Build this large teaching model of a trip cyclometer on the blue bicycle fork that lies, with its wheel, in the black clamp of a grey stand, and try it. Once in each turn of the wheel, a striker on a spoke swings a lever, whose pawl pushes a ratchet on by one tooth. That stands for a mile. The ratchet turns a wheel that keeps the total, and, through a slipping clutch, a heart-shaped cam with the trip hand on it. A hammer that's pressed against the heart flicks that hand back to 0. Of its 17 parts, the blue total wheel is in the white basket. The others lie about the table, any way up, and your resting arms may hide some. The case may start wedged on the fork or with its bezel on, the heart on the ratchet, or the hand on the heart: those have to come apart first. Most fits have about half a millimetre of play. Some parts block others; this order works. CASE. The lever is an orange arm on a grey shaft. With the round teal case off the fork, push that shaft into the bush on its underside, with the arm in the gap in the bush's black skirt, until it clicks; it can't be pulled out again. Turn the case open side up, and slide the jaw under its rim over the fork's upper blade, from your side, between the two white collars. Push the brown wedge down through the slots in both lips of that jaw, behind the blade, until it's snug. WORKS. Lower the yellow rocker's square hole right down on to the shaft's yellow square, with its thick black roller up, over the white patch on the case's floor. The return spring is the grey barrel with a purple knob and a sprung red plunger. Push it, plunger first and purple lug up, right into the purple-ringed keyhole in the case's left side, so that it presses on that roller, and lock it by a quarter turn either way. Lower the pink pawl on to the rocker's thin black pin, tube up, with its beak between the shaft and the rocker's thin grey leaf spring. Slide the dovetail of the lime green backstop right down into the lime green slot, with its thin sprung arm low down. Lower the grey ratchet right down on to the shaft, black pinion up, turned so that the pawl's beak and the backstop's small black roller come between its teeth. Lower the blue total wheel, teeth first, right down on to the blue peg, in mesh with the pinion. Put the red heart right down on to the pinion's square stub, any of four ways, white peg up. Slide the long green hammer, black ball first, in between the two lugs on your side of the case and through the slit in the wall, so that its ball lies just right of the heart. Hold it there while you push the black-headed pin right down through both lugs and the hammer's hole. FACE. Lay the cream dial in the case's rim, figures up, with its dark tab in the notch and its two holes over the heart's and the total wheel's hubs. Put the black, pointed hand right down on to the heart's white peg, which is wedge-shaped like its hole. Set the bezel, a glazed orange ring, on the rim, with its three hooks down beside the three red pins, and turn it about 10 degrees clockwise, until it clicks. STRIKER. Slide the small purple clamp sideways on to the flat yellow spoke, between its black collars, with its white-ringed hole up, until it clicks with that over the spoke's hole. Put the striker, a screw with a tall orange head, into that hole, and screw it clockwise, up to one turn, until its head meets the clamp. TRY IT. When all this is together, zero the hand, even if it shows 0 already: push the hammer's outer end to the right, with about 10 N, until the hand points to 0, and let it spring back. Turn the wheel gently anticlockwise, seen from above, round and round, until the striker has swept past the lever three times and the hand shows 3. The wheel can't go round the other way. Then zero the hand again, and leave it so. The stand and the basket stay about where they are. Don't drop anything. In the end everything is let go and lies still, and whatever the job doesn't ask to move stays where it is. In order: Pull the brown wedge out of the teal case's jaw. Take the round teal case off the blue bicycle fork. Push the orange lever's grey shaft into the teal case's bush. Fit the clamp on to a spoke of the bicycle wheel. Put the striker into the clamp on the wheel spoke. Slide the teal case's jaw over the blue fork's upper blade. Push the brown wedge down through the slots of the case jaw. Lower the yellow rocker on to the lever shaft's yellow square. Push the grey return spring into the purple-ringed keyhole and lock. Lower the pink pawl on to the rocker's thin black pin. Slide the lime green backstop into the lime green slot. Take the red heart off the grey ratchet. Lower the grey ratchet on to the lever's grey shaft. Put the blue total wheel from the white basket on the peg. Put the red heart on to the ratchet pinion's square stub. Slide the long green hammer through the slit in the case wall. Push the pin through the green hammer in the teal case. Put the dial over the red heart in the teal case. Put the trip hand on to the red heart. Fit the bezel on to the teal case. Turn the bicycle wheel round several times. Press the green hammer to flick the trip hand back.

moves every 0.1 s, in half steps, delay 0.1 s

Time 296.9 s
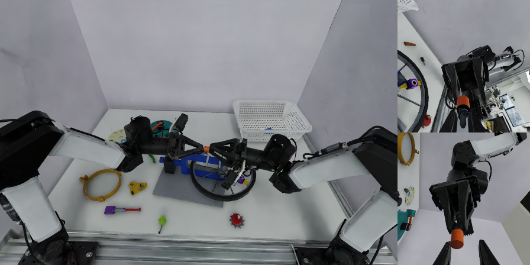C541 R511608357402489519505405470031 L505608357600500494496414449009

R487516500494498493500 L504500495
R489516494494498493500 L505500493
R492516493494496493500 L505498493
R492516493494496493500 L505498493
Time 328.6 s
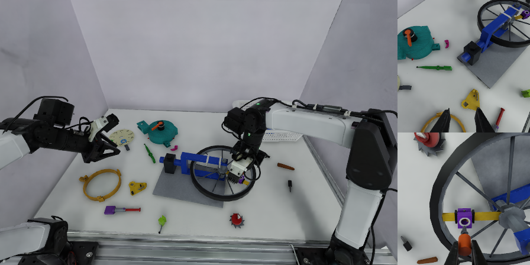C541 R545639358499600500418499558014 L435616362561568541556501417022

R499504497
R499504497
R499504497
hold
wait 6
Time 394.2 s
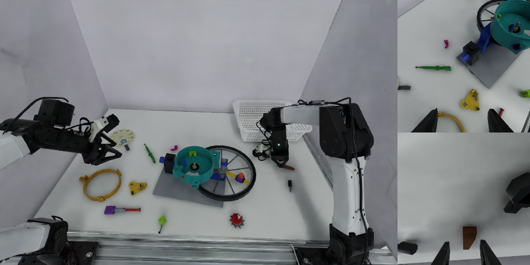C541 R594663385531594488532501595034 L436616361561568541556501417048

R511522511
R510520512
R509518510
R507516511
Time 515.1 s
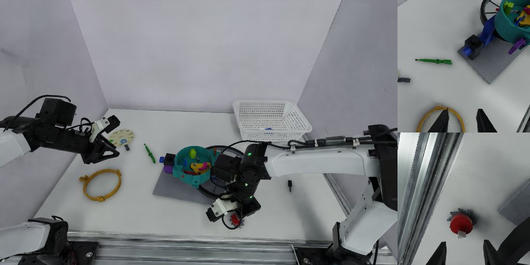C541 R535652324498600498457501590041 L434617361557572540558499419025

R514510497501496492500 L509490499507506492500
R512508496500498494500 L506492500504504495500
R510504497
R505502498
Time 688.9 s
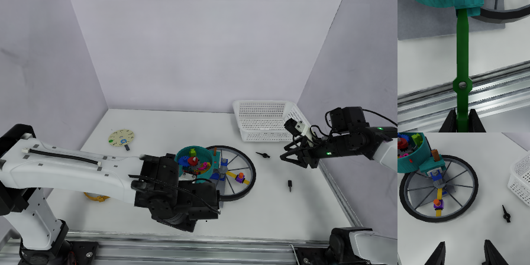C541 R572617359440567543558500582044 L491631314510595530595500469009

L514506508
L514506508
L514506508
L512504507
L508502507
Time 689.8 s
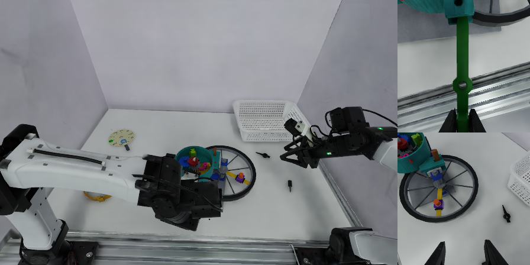C541 R572617359440567543558500582044 L493632315512594531595499468009

hold
L498500499
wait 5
L500500504
L502500511
L504500517
L507498522
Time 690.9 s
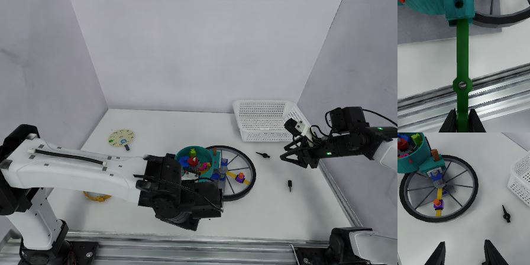C541 R572617359440567543558500582044 L493632316511594532595500468009

L506498517
L507498515
L507498515
L510498514
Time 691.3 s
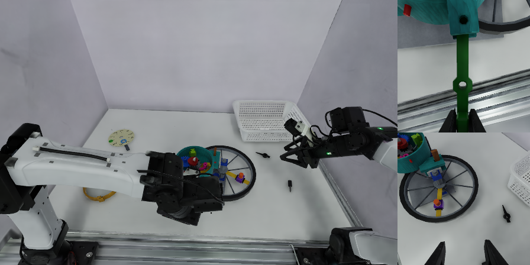C541 R572617359440567543558500582044 L493632318510594532595500469009

L509498510
L507498505
L506498500
L504498500
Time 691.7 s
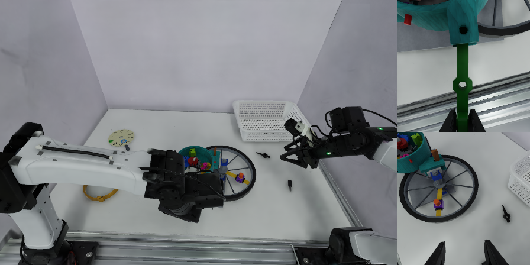C541 R572617359440567543558500582044 L493632320510594533595501469009

L504498500
L505498498
L505498498
L503500497
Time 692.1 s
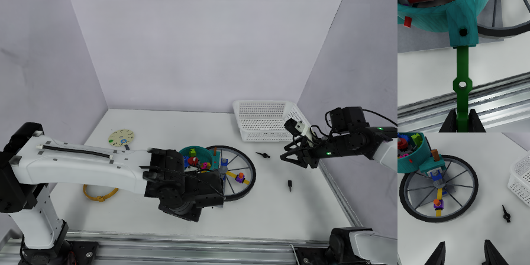C541 R572617359440567543558500582044 L494632320510594532595501468009

L503500497
L503500497
L501500496
hold
L503500503
L504500512
L506500519
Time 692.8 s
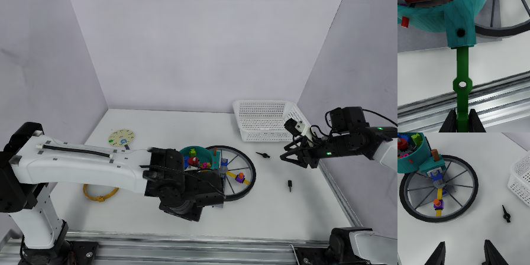C541 R572617359440567543558500582044 L494632320511594531595499468009

L508500524
L507502526
L506502524
L506502524
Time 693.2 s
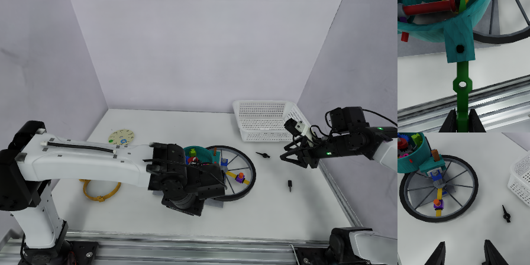C541 R572617359440567543558500582044 L495631323511594531595499469009

L506502524
L507502526
L508502524
L507502520
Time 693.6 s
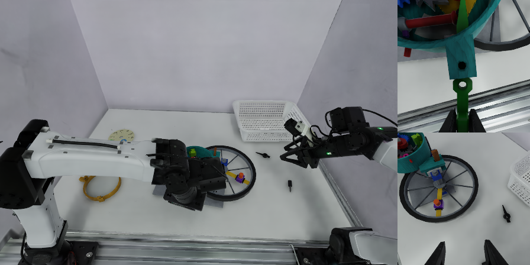C541 R572617359440567543558500582044 L496631327511595531595499469009

L506502519
L506502519
L506500517
L506502513
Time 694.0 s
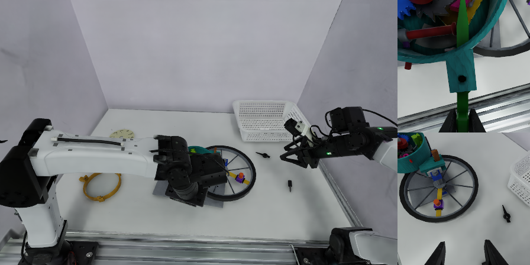C541 R572617359440567543558500582044 L497631329511595531595499468009

L503502508
L500502504
hold
L501502503
hold
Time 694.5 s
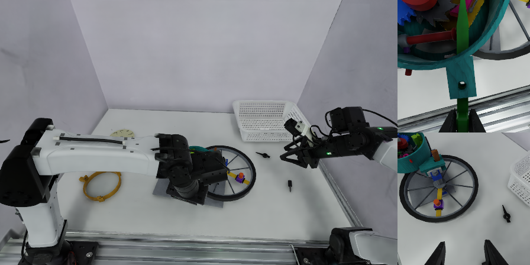C541 R572617359440567543558500582044 L497631330511595531595499468009

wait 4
L501500503502500501514
L501500503502500501505
hold
L496502500501500503495
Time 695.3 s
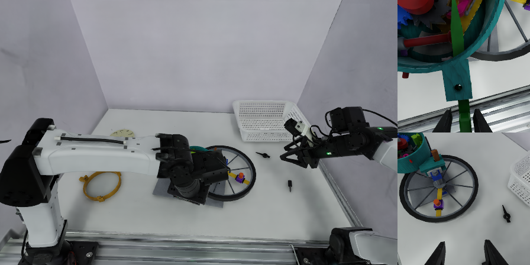C541 R572617359440567543558500582044 L498631331512594531595498468016

L489504500
L489504500
L490504498
L490502498513498499500
L490502498527498495500
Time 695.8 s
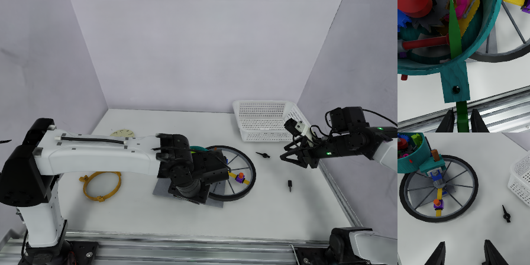C541 R572617359440567543558500582044 L499631331513594532595498468014

L492502499538498491500
L498488495545498483500
L507472494549498473500
L509466499552496470500
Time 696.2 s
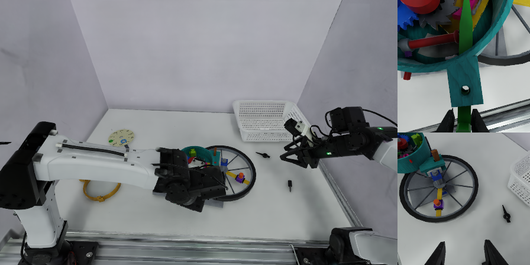C541 R572617359440567543558500582044 L496635331511588546594506466014

L509466504552496468500
L509468504552494468500
L509468505552494468500
L509466504551496468500
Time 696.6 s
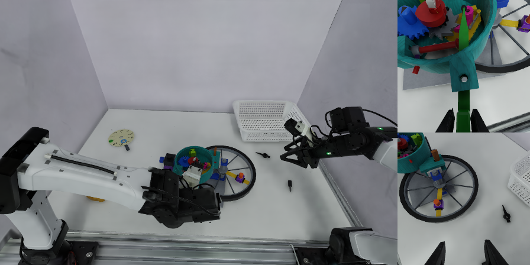C541 R572617359440567543558500582044 L496634331518574565594507466014

L507464503551496468500
L508462501551496466500
L506460500538496472500
L507462498526498478500
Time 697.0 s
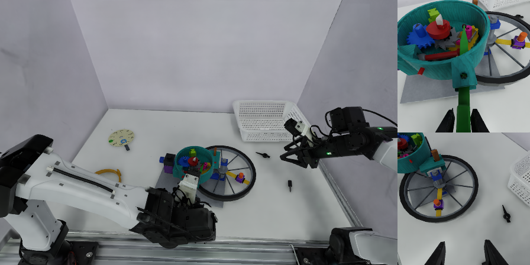C541 R572617359440567543558500582044 L497634332524553581594506468014

L504464500515498482500
L501474496509500488500
L498480495507502492500
L495484492505502493500
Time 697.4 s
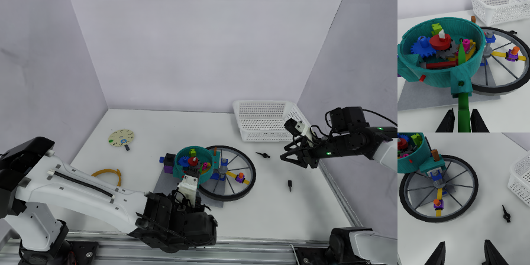C541 R572617359440567543558500582044 L498631333526548584595502469014

L495486492504502495500
L498488493
L501494498
hold
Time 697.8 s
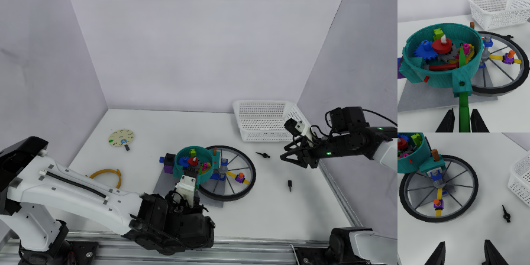C541 R572617359440567543558500582044 L498629332528546584595501468014

L497504501
L497504501
L498504499
hold
